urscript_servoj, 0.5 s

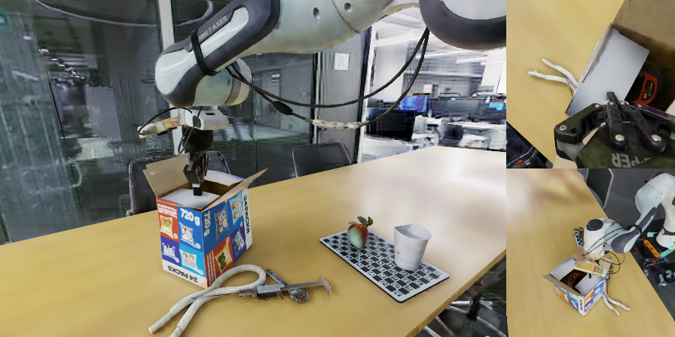R joints 35 33 -12 -80 9 116 142, 663 327 251, 7 8 -99, 86 -51 2, 0. Camera 55 429 489, 88 -37 -29, -40 -92 -2
servoj([0.6025, 0.5715, -0.2029, -1.3878, 0.1486, 2.0315, 2.4722])
rq_move(255)

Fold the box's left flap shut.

servoj([0.6025, 0.5559, -0.2112, -1.4232, 0.1861, 2.0640, 2.4329])
